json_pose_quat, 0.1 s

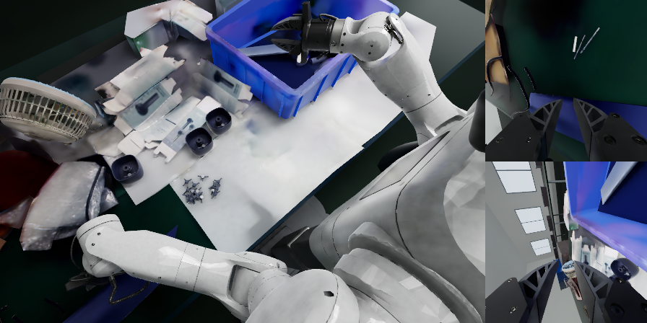R 497 -226 306, 86 44 -27, -32 4 -95, 27. L 307 538 47, 4 53 -85, -6 -84 -53, 29. Camera 108 203 746, 31 -25 -92, -63 -78 0
{"right": {"position": [0.497, -0.226, 0.306], "rotation": [0.543, -0.640, 0.474, -0.266], "gripper": 0.027}, "left": {"position": [0.307, 0.538, 0.047], "rotation": [0.278, -0.960, 0.033, -0.010], "gripper": 0.029}}

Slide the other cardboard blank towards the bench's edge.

{"right": {"position": [0.497, -0.227, 0.306], "rotation": [0.543, -0.639, 0.475, -0.266], "gripper": 0.028}, "left": {"position": [0.312, 0.536, 0.038], "rotation": [0.275, -0.961, 0.012, -0.007], "gripper": 0.000}}
